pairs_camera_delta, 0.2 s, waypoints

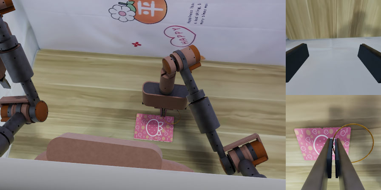R 71 61 1231, -1 49 87, 99 12 -6, 3. L -407 -65 1094, -2 50 86, -12 86 -50, 78. Camera 1170, 0 -49 -87

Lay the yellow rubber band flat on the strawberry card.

R: position x=-27 y=+14 z=+3 rotation rx=+0.2 ry=+0.2 rz=-0.3 grip=-3 | L: position x=-2 y=-1 z=+0
